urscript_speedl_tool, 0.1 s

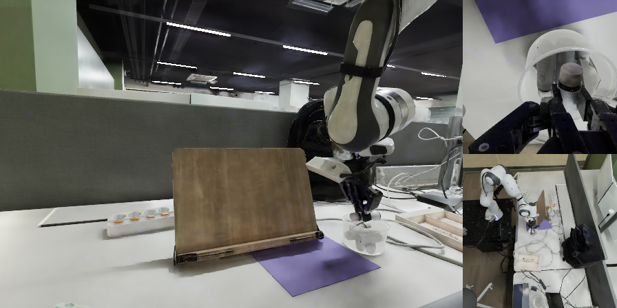R 363 215 589, 31 95 9, -16 -4 99, 23. Camera 311, 1 11 99, 100 -4 0

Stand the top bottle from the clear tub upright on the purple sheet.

speedl(in_tool([0.056, -0.065, -0.128, -0.02, 0.99, 0.12]), a=5)
rq_move(255)
